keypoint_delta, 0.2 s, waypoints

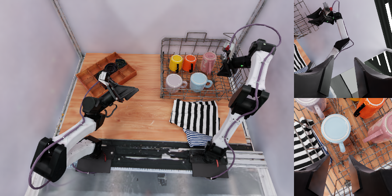R 400 690 597, -65 65 40, 51 -3 86, 39. L -63 592 410, 81 -39 45, -20 -89 -41, 43. Camera 928, -1 85 52, 100 1 0

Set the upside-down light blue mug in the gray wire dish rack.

R501508504501498502496498494 L500500500501506502499498498
